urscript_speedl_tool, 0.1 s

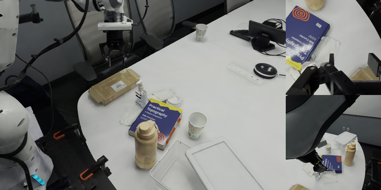R -119 595 803, 2 86 -51, -100 0 -4, 60. Camera 888, 0 70 71, 100 0 0

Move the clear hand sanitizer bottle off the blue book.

speedl(in_tool([-0.089, -0.081, 0.050, 0.25, 0.19, -0.36]), a=5)
rq_move(81)
